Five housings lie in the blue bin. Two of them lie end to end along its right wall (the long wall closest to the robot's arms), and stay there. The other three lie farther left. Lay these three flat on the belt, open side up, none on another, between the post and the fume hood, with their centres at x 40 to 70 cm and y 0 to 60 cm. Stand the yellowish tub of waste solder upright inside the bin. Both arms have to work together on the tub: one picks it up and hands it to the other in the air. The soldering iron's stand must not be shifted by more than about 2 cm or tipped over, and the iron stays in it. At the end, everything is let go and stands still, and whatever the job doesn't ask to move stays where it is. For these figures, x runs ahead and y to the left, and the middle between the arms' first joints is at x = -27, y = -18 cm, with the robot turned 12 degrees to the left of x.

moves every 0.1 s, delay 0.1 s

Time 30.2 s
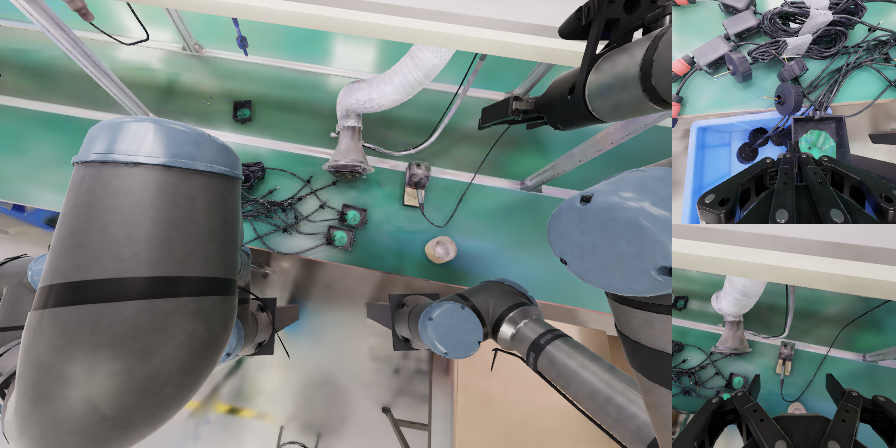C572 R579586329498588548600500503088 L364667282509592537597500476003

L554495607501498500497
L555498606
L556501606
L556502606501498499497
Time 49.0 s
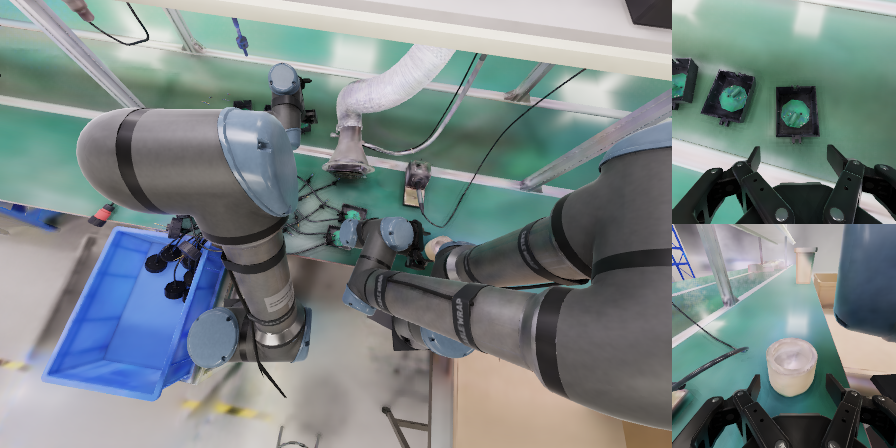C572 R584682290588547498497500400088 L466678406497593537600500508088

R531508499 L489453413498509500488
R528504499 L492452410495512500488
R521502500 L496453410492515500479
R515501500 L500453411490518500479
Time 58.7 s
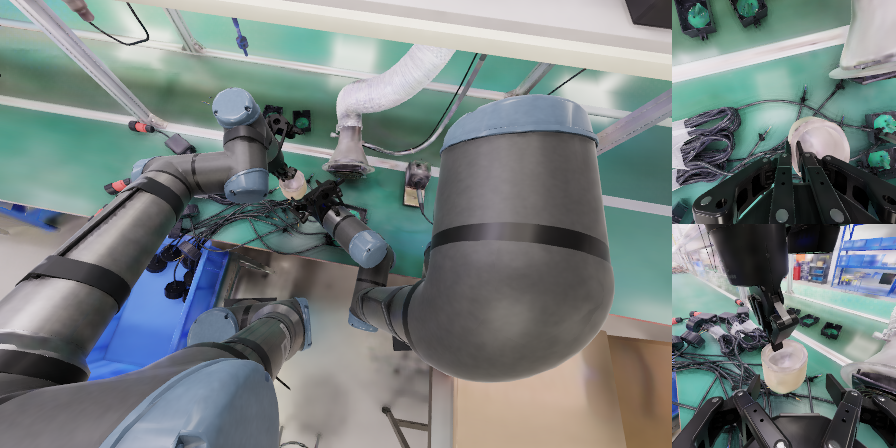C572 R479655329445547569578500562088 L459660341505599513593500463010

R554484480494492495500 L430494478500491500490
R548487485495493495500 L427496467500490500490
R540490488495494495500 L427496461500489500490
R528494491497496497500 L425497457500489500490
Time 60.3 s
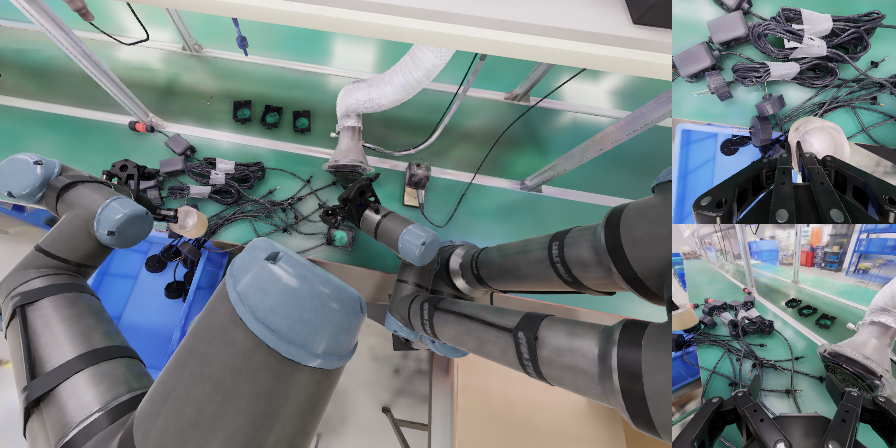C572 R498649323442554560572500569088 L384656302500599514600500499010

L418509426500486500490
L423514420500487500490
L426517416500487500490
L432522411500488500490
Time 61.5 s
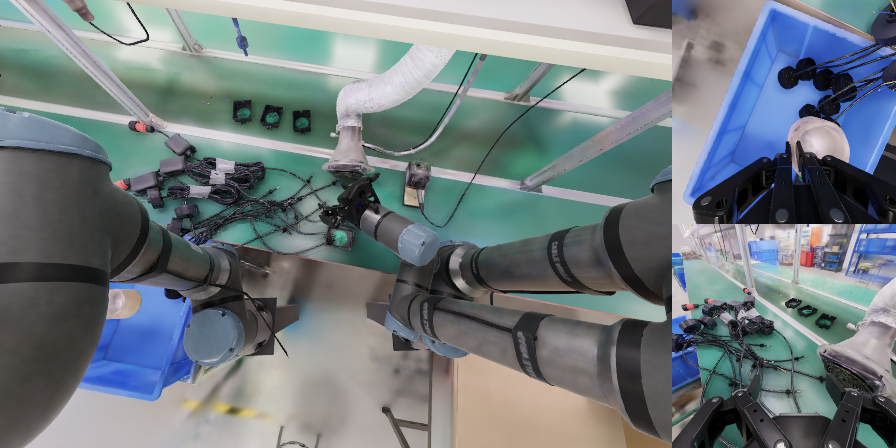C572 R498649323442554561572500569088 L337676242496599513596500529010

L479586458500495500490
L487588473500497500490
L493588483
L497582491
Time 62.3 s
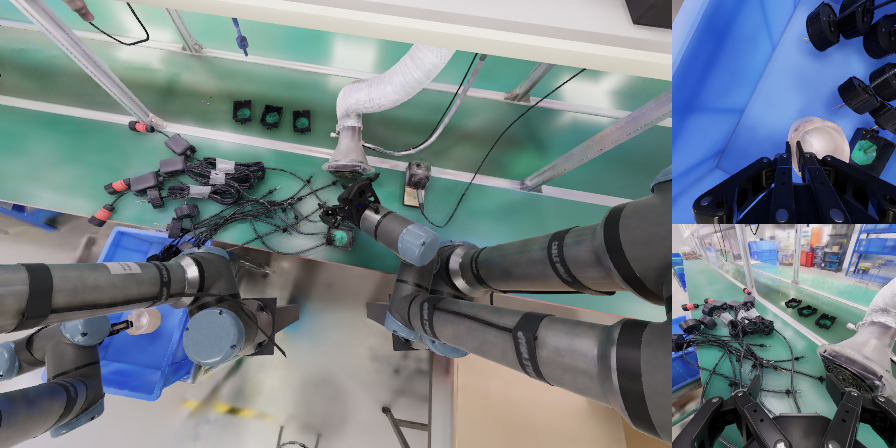C572 R498649323442554561572500569088 L330714229496599513594500534010

L501528500
L501519500
L501514500
L500509500
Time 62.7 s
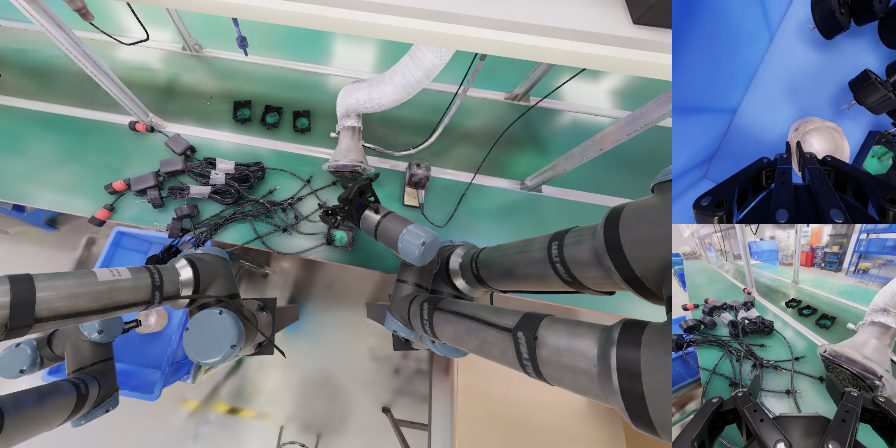C572 R498649323442554561572500569088 L330721229496599513594500534010

L500506500
L500503500
hold
hold
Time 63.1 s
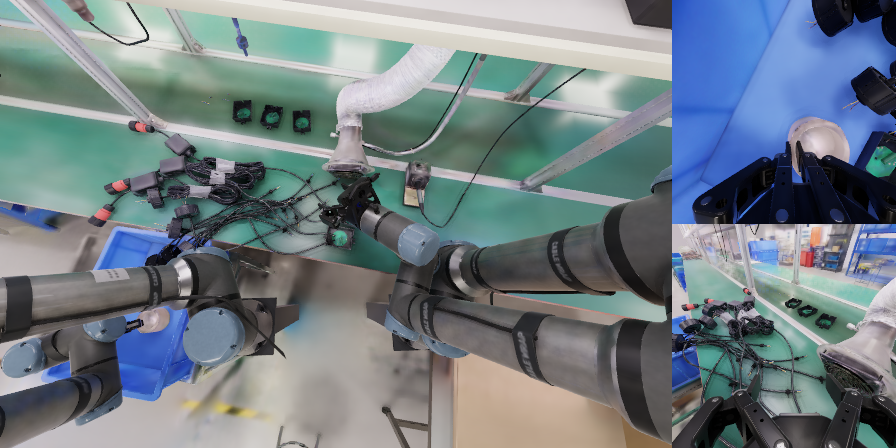C572 R498649323442554561572500569088 L330723229496599513594500534010

hold
L500501500500500500528
L500500500500500500528
L500500500500500500528
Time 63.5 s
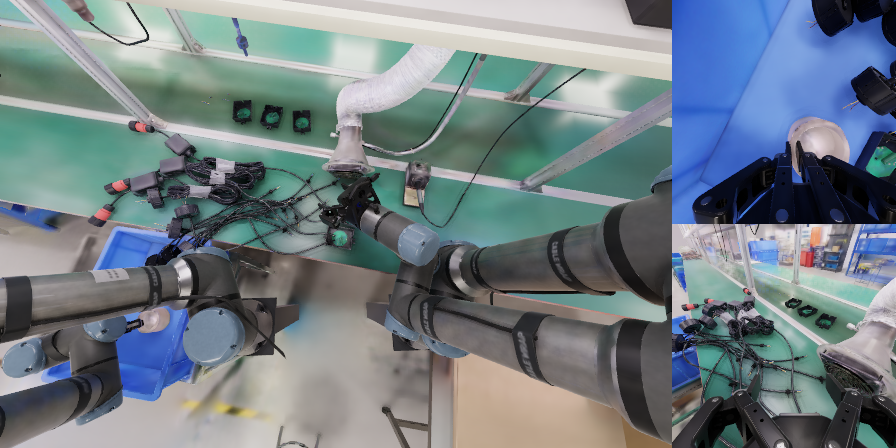C572 R498649323442554561572500569088 L331723229496599513594500534010

L499499500500500500528
L500488500500500500520
L500476500
L500461500500500500509
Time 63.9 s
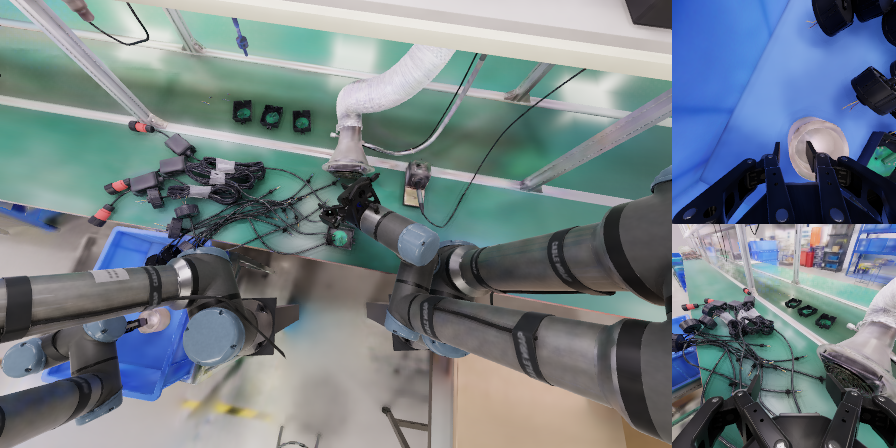C572 R498649323442554561572500569088 L331722229496599513594500534038

L500449500500500500509
L500441500500500500521
L500435500500500500521
L500431500500500501527
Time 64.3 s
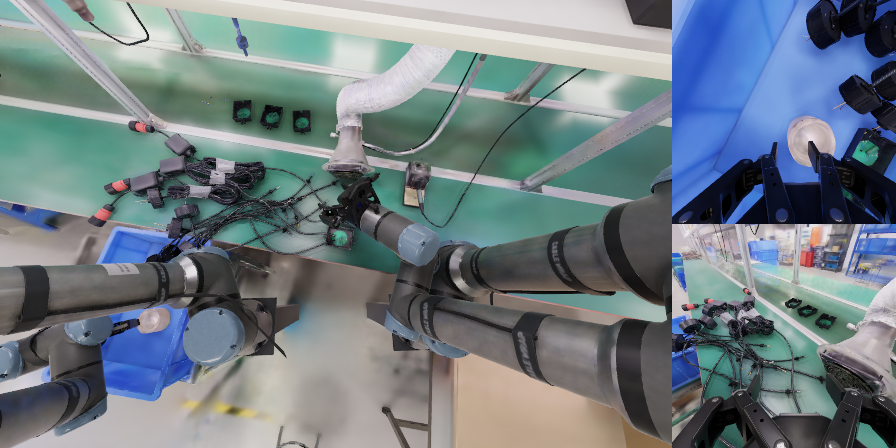C572 R498649323442554561572500569088 L330712229496599513594499534045

L500428500500500501525
L501429501500500500528
L501430501500500500524
L501440501500500500520
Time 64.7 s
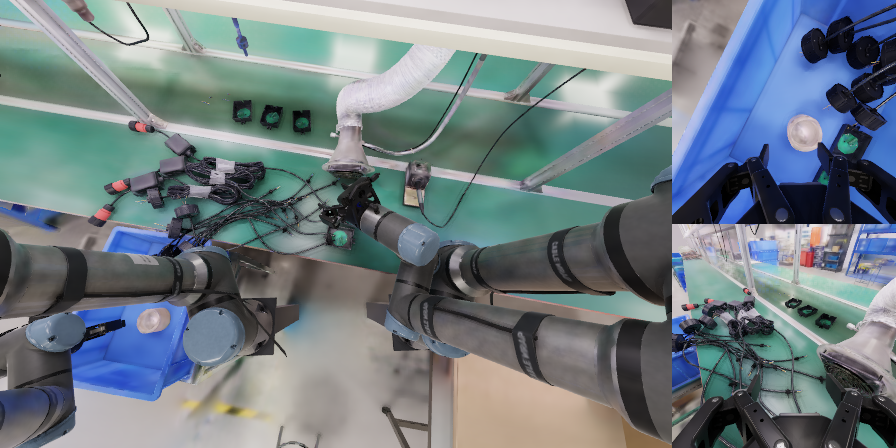C572 R498649323442554561572500569088 L330695229496599513594500534069

L501450501500500500517
L501465500500500500508
L501478500500500500505
L500488500
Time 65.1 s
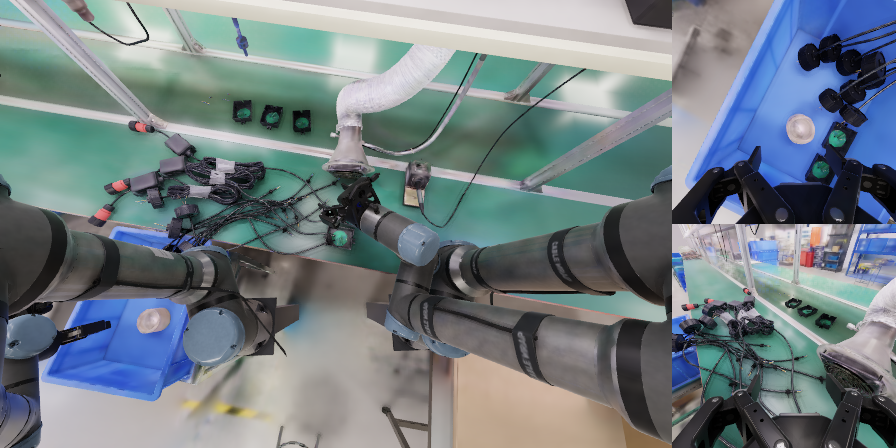C572 R498649323442554561572500569088 L330683229496599513594500534087

L500494500
L500497500
hold
hold
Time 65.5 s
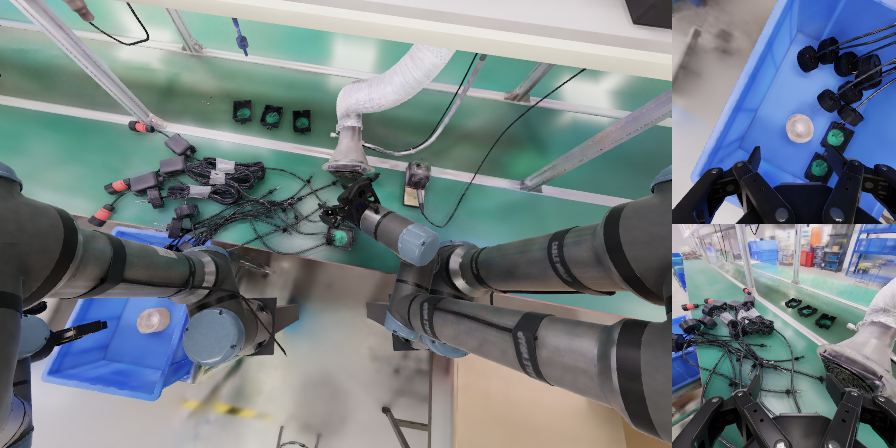C572 R498649323442554561572500569088 L330681229496599513594500534087

hold
hold
hold
hold
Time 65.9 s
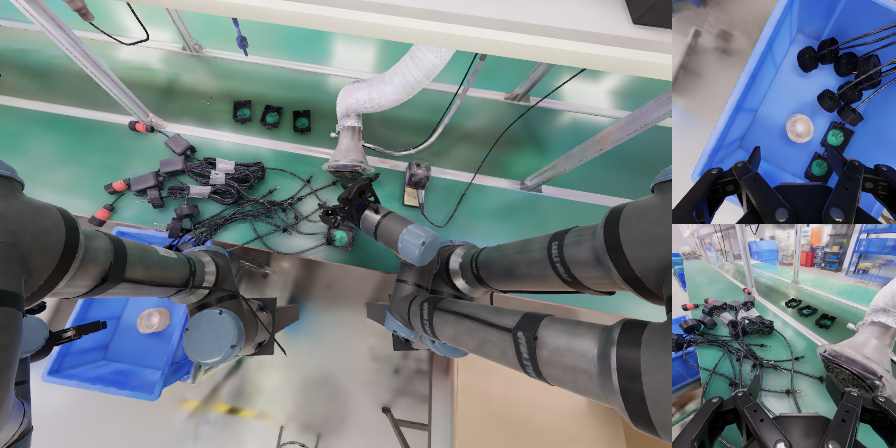C572 R498649323442554561572500569088 L330680229496599513594500534087

hold
hold
hold
hold
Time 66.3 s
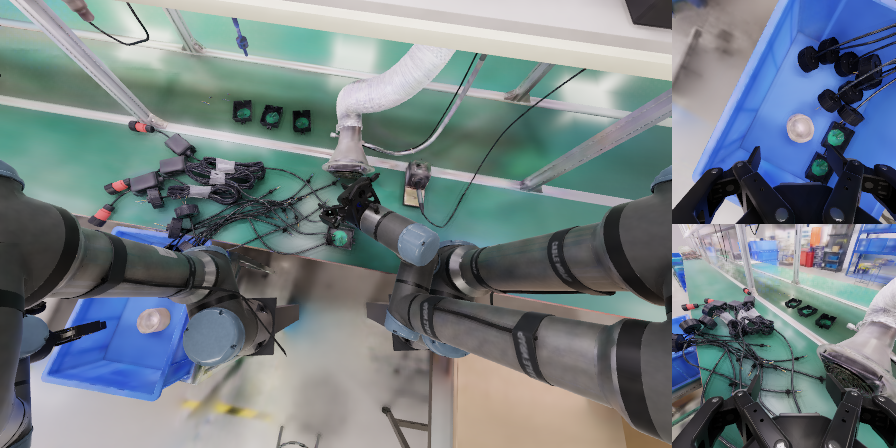C572 R498649323442554561572500569088 L330680229495599513594500534087

hold
hold
hold
hold
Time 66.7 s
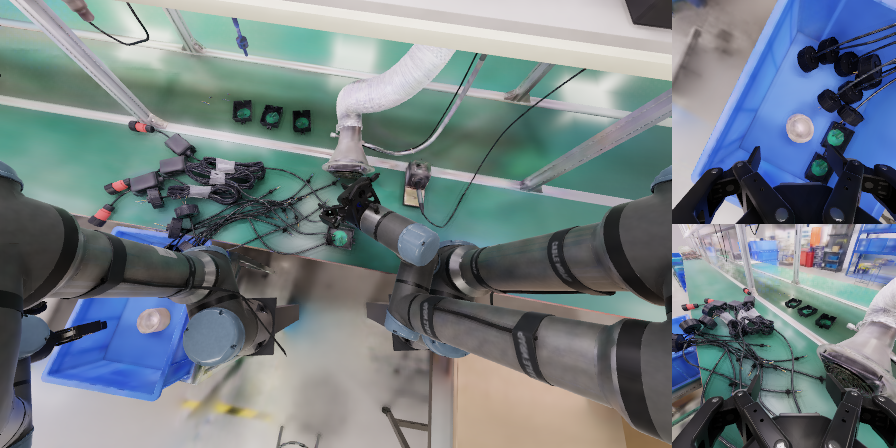C572 R498649323442554561572500569088 L330681229496599513594500534087

done
